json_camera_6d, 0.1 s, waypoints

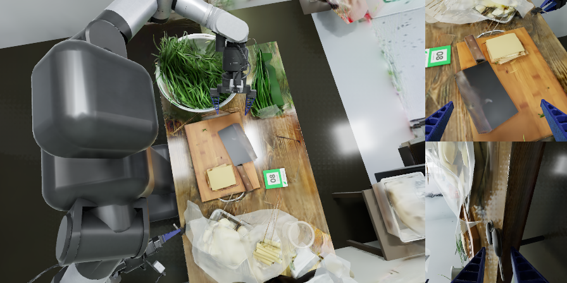R -145 373 990, 87 -27 40, -30 35 89, 31. L 72 -110 906, -3 93 37, -100 -4 1, 103. Camera 1057, 0 -23 -97
{"right": {"position": [-0.145, 0.373, 0.990], "rotation": [0.385, 0.895, -0.223, -0.300, 0.350, 0.887], "gripper": 0.031}, "left": {"position": [0.072, -0.110, 0.906], "rotation": [-0.026, 0.374, -0.927, -0.999, -0.037, 0.014], "gripper": 0.103}}

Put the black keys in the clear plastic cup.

{"right": {"position": [-0.143, 0.374, 0.989], "rotation": [0.379, 0.897, -0.228, -0.299, 0.351, 0.887], "gripper": 0.026}, "left": {"position": [0.072, -0.109, 0.906], "rotation": [-0.028, 0.374, -0.927, -0.999, -0.044, 0.013], "gripper": 0.103}}
